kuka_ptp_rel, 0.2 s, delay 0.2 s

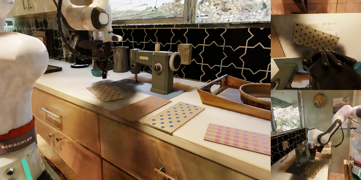R joints 29 -2 -3 -135 1 136 22, 452 231 78, 1 2 -100, -6 100 2, 0. Camera -74 -563 293, 65 70 -29, 73 -68 0

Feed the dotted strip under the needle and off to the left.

PTP_REL {A1 -0.53, A2 -0.40, A3 -0.29, A4 -1.66, A5 -0.50, A6 1.04, A7 -0.06}
GRIP(0.0)
